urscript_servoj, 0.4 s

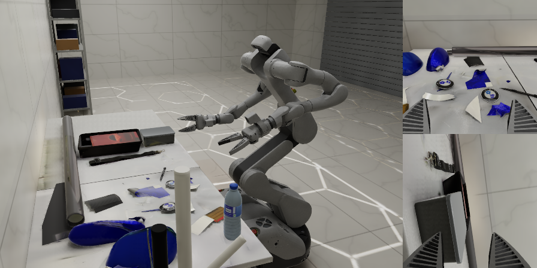R joints -109 -19 20 -109 -57 15 -30, 363 -405 99, 100 -1 -4, 3 -15 99, 71. L joints 128 -2 -9 -164 -5 18 -4, 338 264 194, 93 1 -37, 1 -100 -1, 119. Camera 976 1689 831, -32 -88 -34, -94 34 0
servoj([-1.8949, -0.3299, 0.3414, -1.9036, -1.0006, 0.2594, -0.5274]) # right
rq_move(104) # right
servoj([2.2338, -0.0419, -0.1505, -2.8581, -0.0952, 0.3057, -0.0771]) # left
rq_move(2) # left

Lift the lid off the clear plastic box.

servoj([-1.8599, -0.3561, 0.3453, -1.8381, -1.0720, 0.2518, -0.5881]) # right
rq_move(105) # right
